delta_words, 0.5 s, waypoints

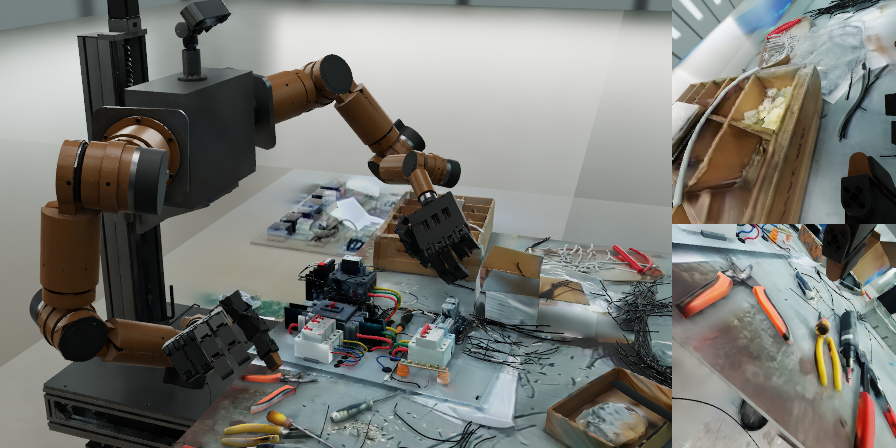R -142 738 1247, 74 61 -28, 34 2 94, 150, tips -94 -46 167, -184 -207 115, -160 -231 111, -37 -90 44, -19 -109 35. L 279 802 1834, 33 88 34, 67 3 -74, 41, tips -94 75 148, -96 116 150, -73 134 149, -37 91 42, -19 109 34. Camera 849, 0 34 94, 100 0 0

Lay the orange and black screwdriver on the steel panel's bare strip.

Rt500500500i500500500m500500500r500500500l500500500 L right 4 down 23 away 6 tipaway 0 close 1t500500500i500500500m500500500r500500500l500500501
